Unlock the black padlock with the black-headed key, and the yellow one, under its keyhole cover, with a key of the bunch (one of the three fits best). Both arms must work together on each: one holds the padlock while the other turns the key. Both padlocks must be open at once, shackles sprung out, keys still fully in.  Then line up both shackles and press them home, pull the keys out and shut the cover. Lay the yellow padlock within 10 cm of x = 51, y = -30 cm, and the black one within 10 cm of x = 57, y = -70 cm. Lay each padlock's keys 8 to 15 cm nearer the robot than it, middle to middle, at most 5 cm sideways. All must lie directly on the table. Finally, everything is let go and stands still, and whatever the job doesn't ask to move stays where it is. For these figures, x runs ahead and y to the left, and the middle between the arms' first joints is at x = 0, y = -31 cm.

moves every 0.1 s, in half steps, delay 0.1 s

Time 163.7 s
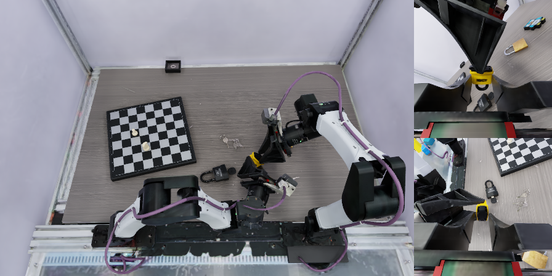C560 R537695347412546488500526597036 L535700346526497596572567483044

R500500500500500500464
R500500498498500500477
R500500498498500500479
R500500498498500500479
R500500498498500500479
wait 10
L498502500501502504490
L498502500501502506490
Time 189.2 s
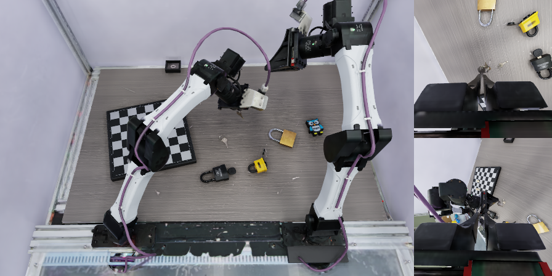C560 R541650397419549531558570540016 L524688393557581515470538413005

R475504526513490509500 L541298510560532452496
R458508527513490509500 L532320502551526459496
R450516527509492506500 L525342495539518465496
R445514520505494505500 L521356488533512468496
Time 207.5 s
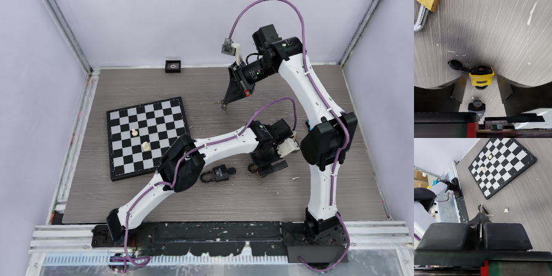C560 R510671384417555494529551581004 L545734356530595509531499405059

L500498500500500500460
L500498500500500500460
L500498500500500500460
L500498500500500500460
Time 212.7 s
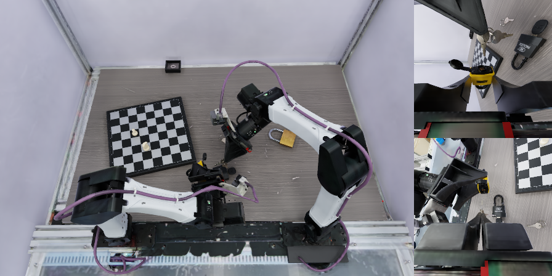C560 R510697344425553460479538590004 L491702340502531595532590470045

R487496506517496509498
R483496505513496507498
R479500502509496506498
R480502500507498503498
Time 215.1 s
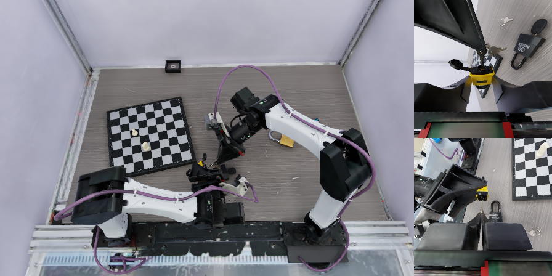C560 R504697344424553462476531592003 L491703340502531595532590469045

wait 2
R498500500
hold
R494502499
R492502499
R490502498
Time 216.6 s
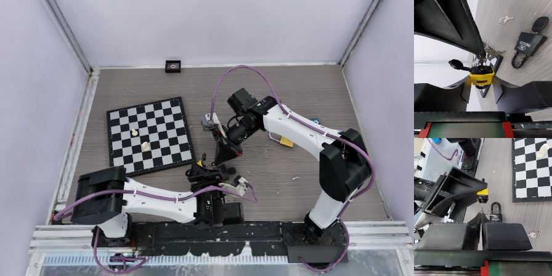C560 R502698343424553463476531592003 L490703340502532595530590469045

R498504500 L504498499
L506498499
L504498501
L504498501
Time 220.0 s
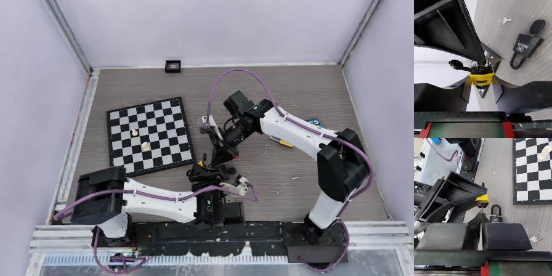C560 R500699342424553462476531592003 L491703340503533595532589468045

L500496502
L500496502
R498498502485504495498 L500494502
R498498502469508490498 L502494502
R498498502441516479498 L502494500
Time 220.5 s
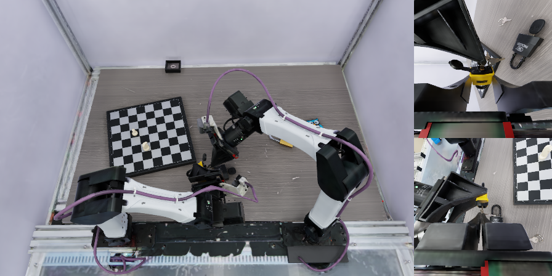C560 R499699342424553461476533591003 L491703340503533594532589468045

R497496504422522471498 L504492501
R500496502415522467498 L506492501
R500496500417522468498 L506492501
R502494498430518470498 L508492501
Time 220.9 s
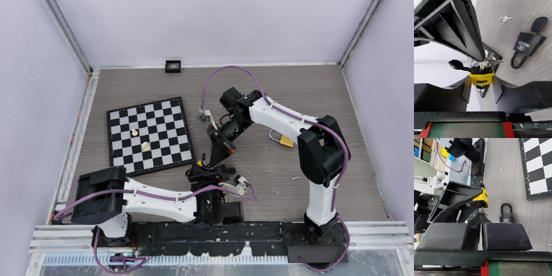C560 R499700343426545449490567574003 L491703340502533594532589468045

R503494496442516475498 L508492500
R503494496459510480498 L508492500
R503494496472508485498 L508492501
R501494496484504489498 L508492501
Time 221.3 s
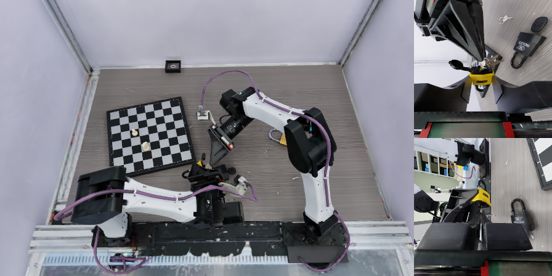C560 R498700343426536443503586550003 L491703340502533594532590468045

R501494496493502493498 L508492500
R501494496514496501498 L506492501
R499494496531492508498 L506492501
R500492492563482520498 L504494501
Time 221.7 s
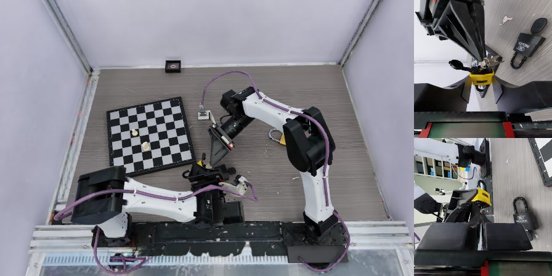C560 R499700343426536443505587548003 L491703341502533595532589469045

R502492490594476530498 L504494501
R500494490613470536498 L504496501
R498496491620470535498 L500498500
R494500497595476526498
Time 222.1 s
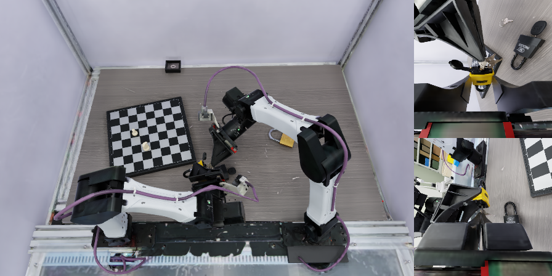C560 R500698343424546454486558580003 L492702340503531595533590470045

R493504497568482517498 L496506501
R493506497539488507498 L494506501
R494508497524492503498 L494508501497500504490
R494508497518494501498 L494508501
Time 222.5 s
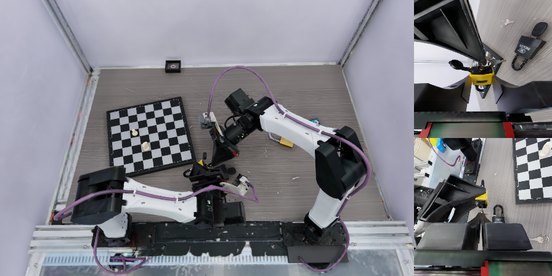C560 R500698342423550460478538590003 L492701341503530595533590471045

R494508497516496501498 L494508501
R494508497516496499520 L494508499
R494508497516496499520 L494508499
R494506497515496499517 L494508501
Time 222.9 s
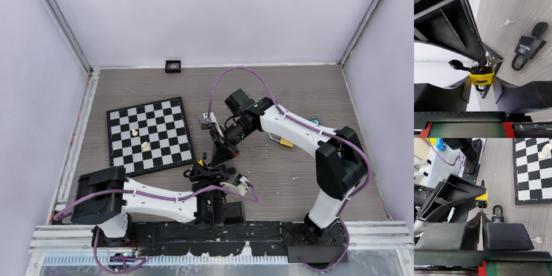C560 R499698342423550460476536590013 L492701341503530595534590471045

R503508505513500496500 L488512500497500507490
R508506510511502496500 L484516499494500511490
R506504509509502496500 L484516497494500509490
R507498507507502497500 L484516497496500509490
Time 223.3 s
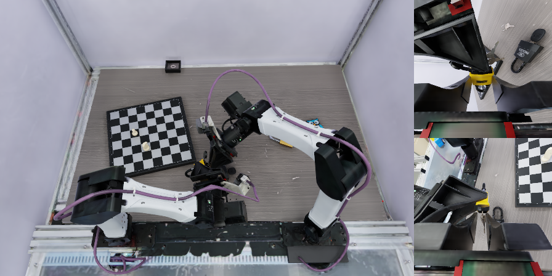C560 R498699341424551460474533591022 L493701341503529596536589472044

R505496507 L486516497496500509490
R505494505 L486514497496500509490
R507492505 L486514497496500509490
R511490506 L488514498497500507490
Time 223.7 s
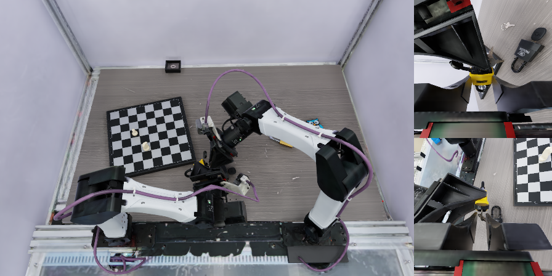C560 R498699341424553462475530592022 L493701341503529596535589472044

R519484510 L493514497495500505490
R524476513 L494512497495500505490
R533464520 L498510498
R538452527 L500508498
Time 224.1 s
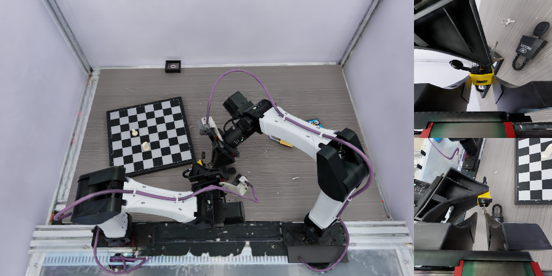C560 R501699341425554461475531592022 L491701340502530595533590471044

R530456522 L502506500
R522466512 L504504499
R512478502 L504504501
R506482499495500503500
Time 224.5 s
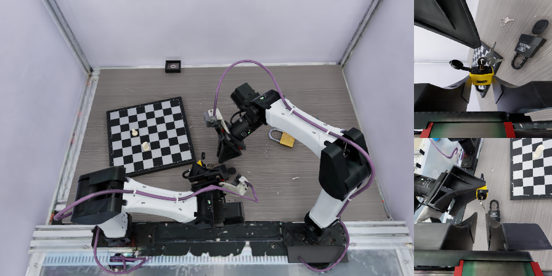C560 R505695345425555462475529592022 L491702340502531595532590470044

R502484502495500503500
R501484504495502505500 L502496500
R501484504495502505500 L502496500
R499484506495502505500 L502496500
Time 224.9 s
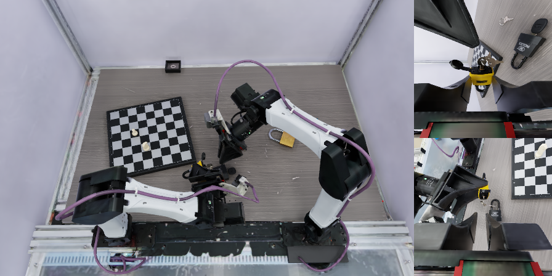C560 R506695344426555462475530592022 L491703340502532595532590469044

R497484504495502505500 L502496500
R496484501497500506500 L502496500
R496492497 L502496500
R498496498
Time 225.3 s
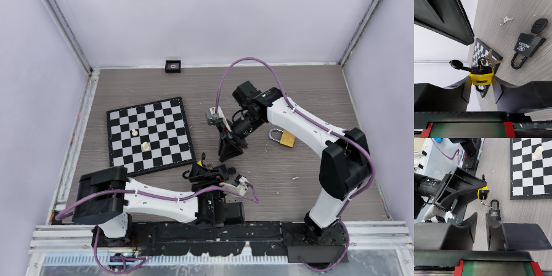C560 R506693345425554462475530592022 L491703340502532595532590469044

hold
hold
hold
hold
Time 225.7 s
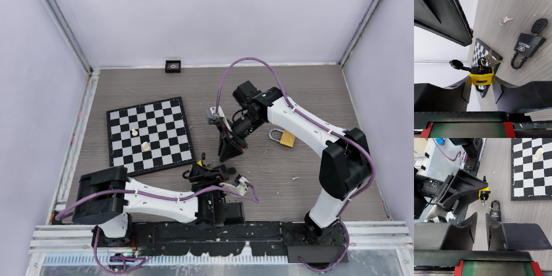C560 R505692345424553462475531592022 L491703340502532595532590469044

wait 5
R501500506500502500511 L498498502501500496490
R504496509500504502511 L492500500501500494490
R512484521501510504508 L479502502501496486490
R517474528503514507500 L463504503499494482490
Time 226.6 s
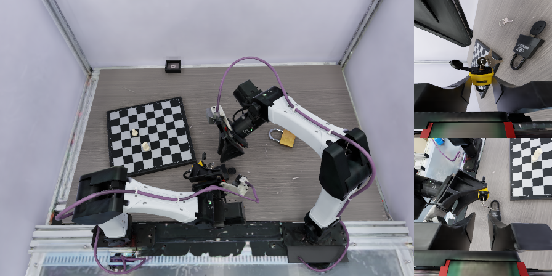C560 R506692346423552463476530592033 L492702340503531595534589470044

R524462535504518511500 L452508507499490473490
R525450537505520515500 L449510511498488465490
R525442537507522518500 L457512514498484455490
R526440535507522518500 L467514514498482449490
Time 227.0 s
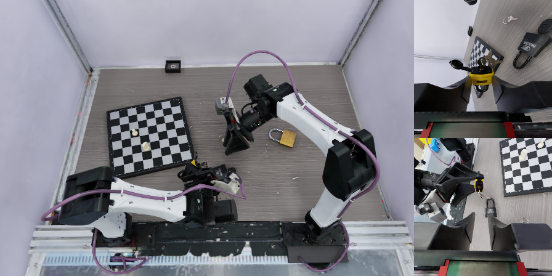C560 R510689352419550471483529594033 L486702341503531595544585471044

R526442533507522518500 L481512517495482438490
R526444533505522517500 L488512518494480434490
R526446533505522519500 L498508522494478426490
R527446532505522519500 L510504524495478420490
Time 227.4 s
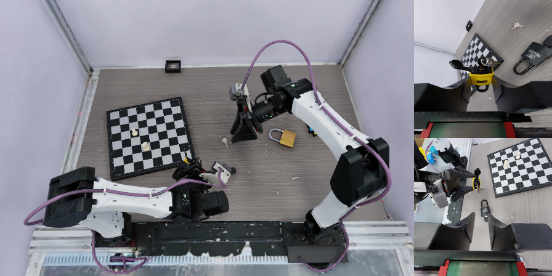C560 R515680358412544483493524597033 L482702344502531595567570476044

R529446528505520519500 L523500527497476410490
R530448524505520519500 L533496531498476404490
R530452522505520517500 L548484538497474396490
R531454520505520517500 L557474541499474388490
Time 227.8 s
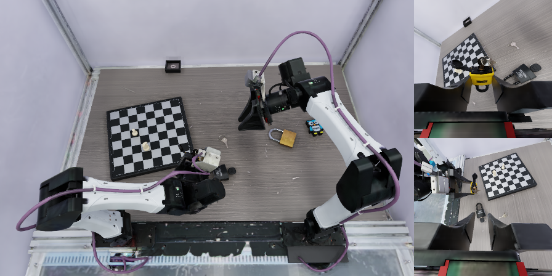C560 R521670365407536497504518598033 L484700349501530596593535488044

R532456516503520517500 L568456548500472380490
R532456516503520519500 L581436554502472370490
R532458514503520519500 L594410563506472359490
R532458512505520519500 L599398570510472353490
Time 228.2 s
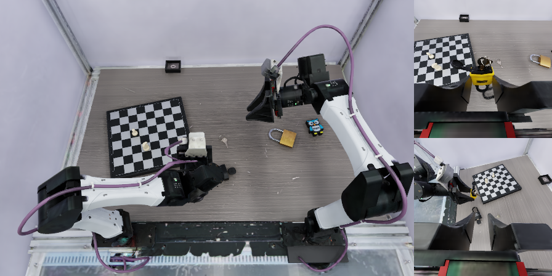C560 R527663368404529507512515598033 L490695356501528596600491502044

R531456508507518518500 L598386574511474347490
R531454506507518518500 L593376577513476344490
R530454504509518516500 L583354579517478336490
R530458502507518516500 L572338581522480331490
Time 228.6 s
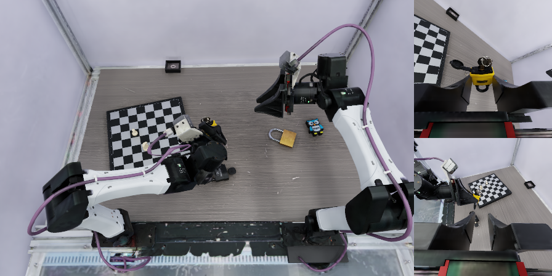C560 R532655369404520518521511597033 L501680367500520598572432514044

R513468505506516513500 L554348567522486350490
R496478509504512511500 L541364555521492368490
R468494516501508506500 L529408532516498405490
R453508524499508504500 L525440519512504437490
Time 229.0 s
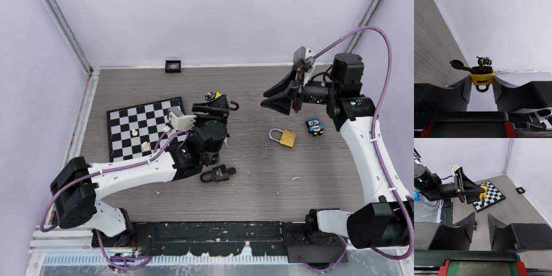C560 R535648369404512525526508596033 L507661377498510599515402510044

R455516524498508502500 L522466510507506461490
R464522528496510501500 L521478508505508474490
R484524530494514499500 L519482506504508480490
R491526527494514499500 L519480506505508483490
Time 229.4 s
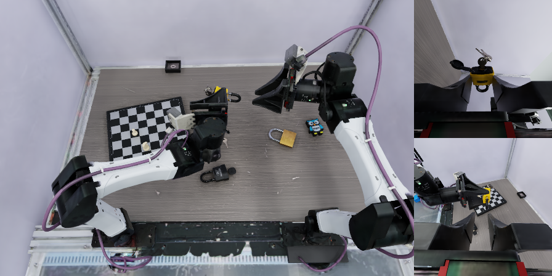C560 R529646369403510524524507597033 L508658378498508600500400508044

R494526521494512499500 L519482506505508485490
R494526519494510499500 L519482506505508485490
R495526517494508499500 L517484505503508486490
R495524517494508499500 L511488504502506490490
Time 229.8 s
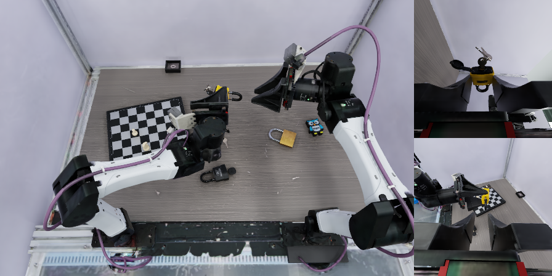C560 R529647370404510525526507596033 L509657378499507600496400507044

R495522515496508499500 L506490501501504494490
R498514512498506500500 L502496500
R499506508
hold
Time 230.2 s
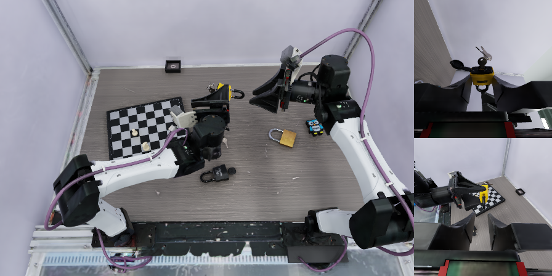C560 R528650372405511528529509595033 L510655379502506600492400506044

hold
hold
hold
hold
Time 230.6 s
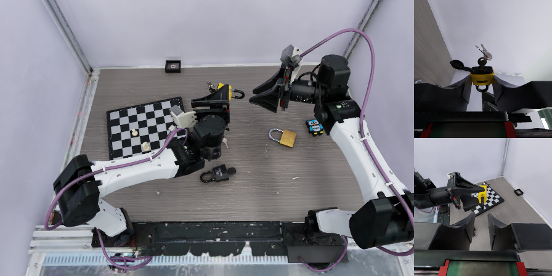C560 R528650372405511529530508595033 L510655379502506600492400506044

hold
R498504500505498497500
R498506502511498494500
R497512504520496492500
R497516507527496489500
R497516507524498490500
R497516507518500493500
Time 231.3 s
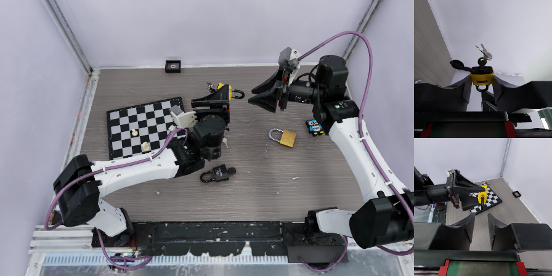C560 R527650373405511528528500596033 L510655379502506600492400506044

R490512508511500494500
R484504511509502496500
R477500512509500498500
R477498514508502500500
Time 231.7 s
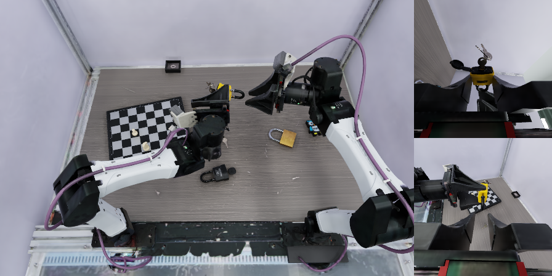C560 R525654373405513527527497596033 L510655379502506600492400506044

R479494514508502500500
R479492514508504500500
R486492512506504499500
R494490511506504501500
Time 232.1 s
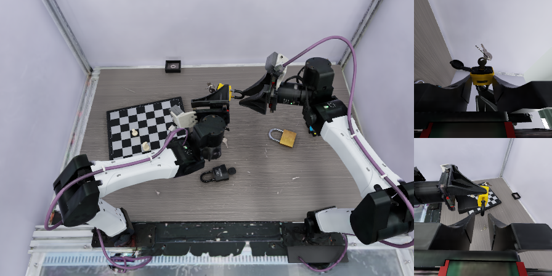C560 R521655374405513527526495596033 L510656379502506600493400507044

R500488508504504501467
R503488507504502501467
R501490504504502501480
R502488502504500501494
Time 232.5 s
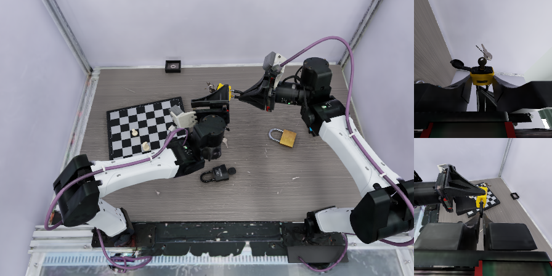C560 R521654375405513528528494596008 L510656379502506600493400507044

R502488502504500501494
R502488502504500501494
R502490502
R500490502
R500490502 L502500498
R500490502
R493492503 L507500497500502500490
R489492502 L509500496500504500490
R487496504502500500494 L514500492500506500490
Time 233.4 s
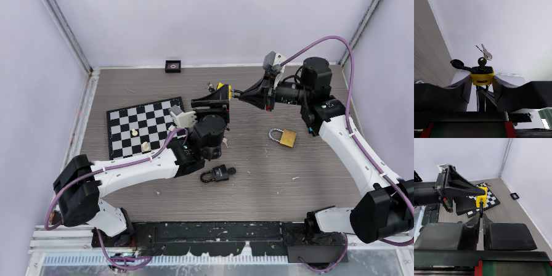C560 R521654375405513528528494596008 L510655379501506600493400506044

R483498503500500502494 L518502491500508500490
R484498501498500502494 L520502490500510500490
R486498499493500503494 L520502492500510500490
R488498500489500504494 L520502492500510500490
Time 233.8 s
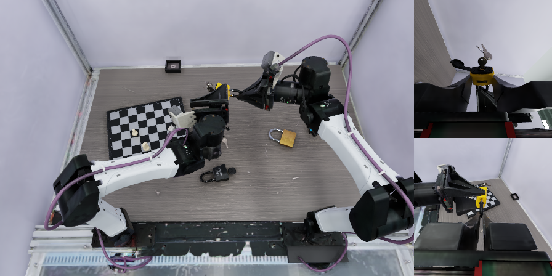C560 R520654376405513528527494596008 L509655379499506600493400506044

R488498498487500506494 L520502492500510500490
R488498498485502505494 L522502490500510500490
R488498498485502505494 L522502490500512500490
R490498498485502505494 L522502490500512500490
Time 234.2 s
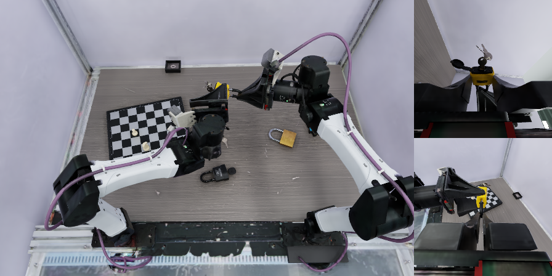C560 R519654376405513528528501596008 L509655379499506600492400506044

R490498498485502505494 L522502490500512500490
R490498498485502505494 L522502490500512500490
R490500500485502505494 L522502490500510500490
R490500500485502505494 L520502490500510500490
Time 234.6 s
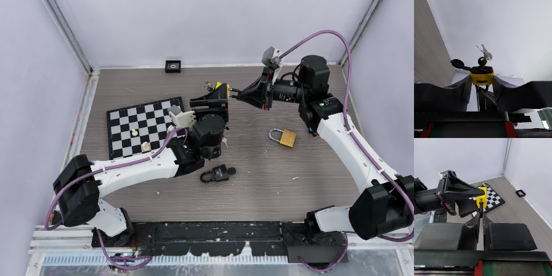C560 R519654375405513528529508595008 L509655379499506600492400506044

R490500500485500505494 L520504492500510500490
R490500500485500505494 L518504491500510500490
R490500500483502505494 L518504491500510500490
R490502500478502506494 L520504492498510500490
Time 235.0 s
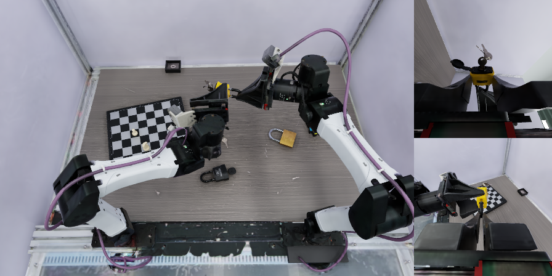C560 R519654375405513528529512595008 L509655379499506600492400505044

R488502498478502506494 L520504490498510500490
R488502500481500505494 L520506490498510500490
R488502500489500504494 L520506490498510500490
R487504502498498502494 L522506490498510500490
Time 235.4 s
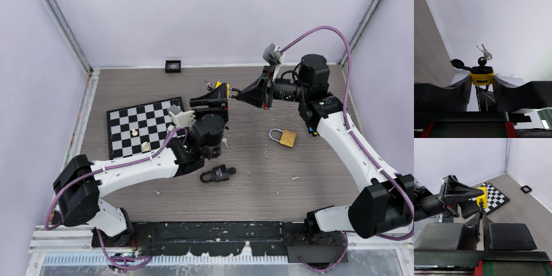C560 R519653375405513528530521593008 L509655379499505600492400505044

R487504502504498499494 L522506490498512500490
R485504501511498498494 L523506488498512500490
R485504503515496497494 L525506488498512500490
R483504503519496495494 L525506488498512500490
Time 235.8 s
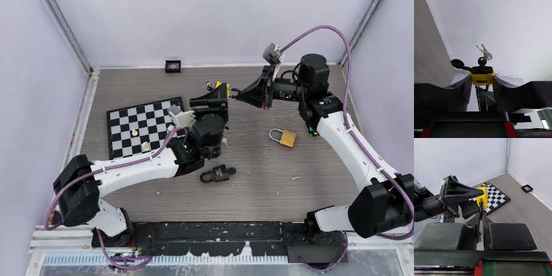C560 R519653375405513528530520593008 L509655379499505600492400505044

R483504503522496494494 L525506488498512500490
R481504503523496494494 L527506487498512500490
R481504503523496494494 L527506487498514500490
R481504503522496494494 L527506487498514500490
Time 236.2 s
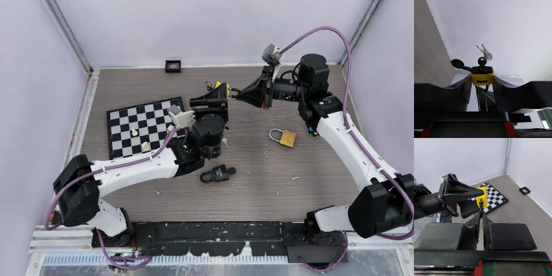C560 R519653375405513528529514595008 L508655379499505600492400505044

R481504503521496496494 L527506489498512500490
R487502502513498498494 L518504491498510500490
R494500501502500500494 L509506496498506500490
R494500499500502500528 L504506499498504500490
